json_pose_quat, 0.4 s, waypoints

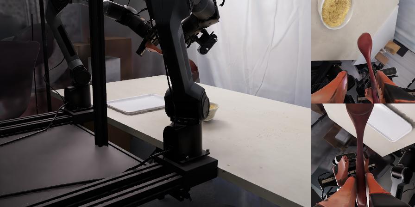R 189 -21 280, 23 88 -42, -79 -9 -61, 13. L 218 58 252, 16 -86 -48, 57 -31 76, 37. Camera -560 -901 377, 59 77 -26, 79 -61 0
{"right": {"position": [0.189, -0.021, 0.280], "rotation": [0.516, -0.720, 0.437, 0.154], "gripper": 0.013}, "left": {"position": [0.218, 0.058, 0.252], "rotation": [0.504, 0.806, 0.297, -0.087], "gripper": 0.037}}

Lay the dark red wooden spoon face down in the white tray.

{"right": {"position": [0.179, -0.033, 0.320], "rotation": [0.617, -0.647, 0.416, 0.166], "gripper": 0.000}, "left": {"position": [0.210, 0.021, 0.296], "rotation": [0.560, 0.711, 0.376, -0.200], "gripper": 0.040}}
